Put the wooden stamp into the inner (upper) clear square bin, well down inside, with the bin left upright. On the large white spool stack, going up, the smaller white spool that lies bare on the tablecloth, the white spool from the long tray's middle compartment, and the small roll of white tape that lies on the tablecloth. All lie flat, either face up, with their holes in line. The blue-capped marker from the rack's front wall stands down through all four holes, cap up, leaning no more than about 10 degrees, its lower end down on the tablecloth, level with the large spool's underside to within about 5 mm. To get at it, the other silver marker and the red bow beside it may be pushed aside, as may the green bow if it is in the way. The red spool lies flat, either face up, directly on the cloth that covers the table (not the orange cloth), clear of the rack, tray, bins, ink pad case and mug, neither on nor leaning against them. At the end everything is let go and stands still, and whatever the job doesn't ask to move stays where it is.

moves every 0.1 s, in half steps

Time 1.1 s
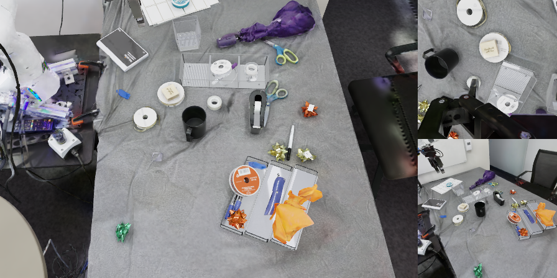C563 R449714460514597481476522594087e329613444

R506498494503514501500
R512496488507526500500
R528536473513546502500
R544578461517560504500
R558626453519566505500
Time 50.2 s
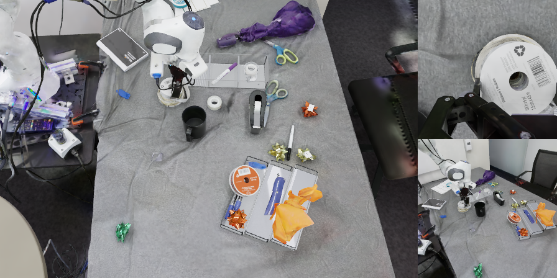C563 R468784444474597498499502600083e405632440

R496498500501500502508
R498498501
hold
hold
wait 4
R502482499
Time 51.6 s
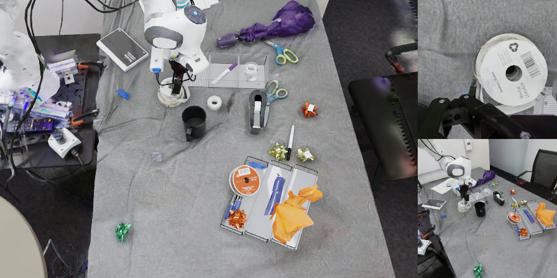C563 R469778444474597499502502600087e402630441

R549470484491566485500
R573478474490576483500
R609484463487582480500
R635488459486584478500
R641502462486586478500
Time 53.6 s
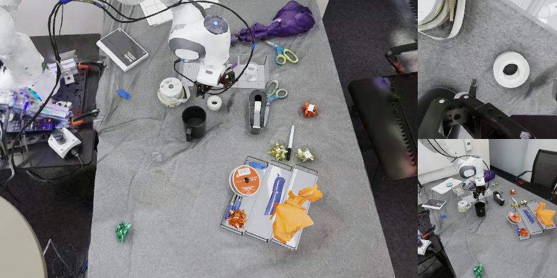C563 R506779434499600501589500545087e413641443

R503506498
hold
hold
hold
hold
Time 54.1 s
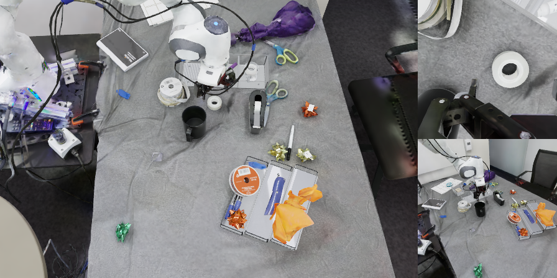C563 R507780434500600500590500544087e414642444

hold
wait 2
R500520500500500500486
R503536501500498500486
R504540500500498500489
R506544501
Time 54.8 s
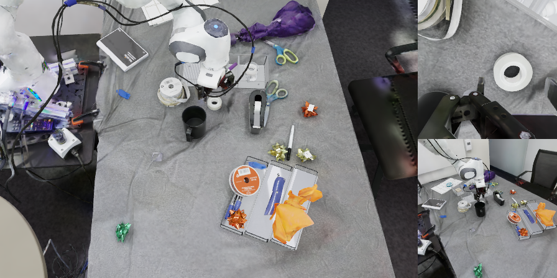C563 R506783434499600500590501545073e415644444

R507540503
R507534503
R507528503
R506522506
R506520506
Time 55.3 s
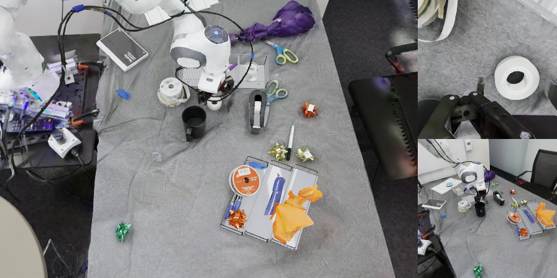C563 R506789434499600499589501545074e418647444

R504518507
R503520505
R501518506
R502514508
R504508507
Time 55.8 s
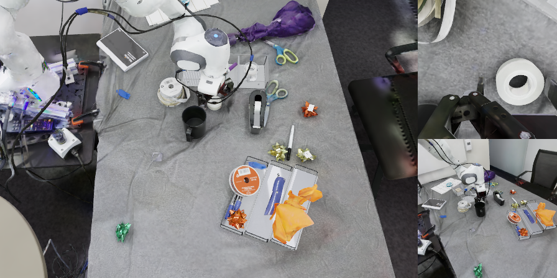C563 R506792433499600499589502545074e419649444

R505504509
R505500509
R504500507
R501500506
R500502504
